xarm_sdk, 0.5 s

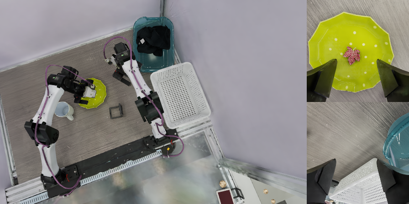R 376 -272 131, 11 11 -99, 64 -77 -1, 86. L 393 7 56, -26 -47 -85, -86 52 -2, 85. Camera 9 -263 1107, 19 -7 -98, -35 -94 0
right.set_servo_cartesian([376.3, -272.4, 130.8, -179.2, -8.6, 39.7])
right.set_gripper_position(842)
left.set_servo_cartesian([392.6, 6.9, 55.6, -178.3, -32.2, -122.0])
left.set_gripper_position(837)

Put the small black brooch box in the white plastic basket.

right.set_servo_cartesian([376.1, -272.3, 130.8, -179.2, -8.6, 39.7])
right.set_gripper_position(848)
left.set_servo_cartesian([354.3, 19.9, 126.8, -160.7, -31.5, -134.2])
left.set_gripper_position(850)
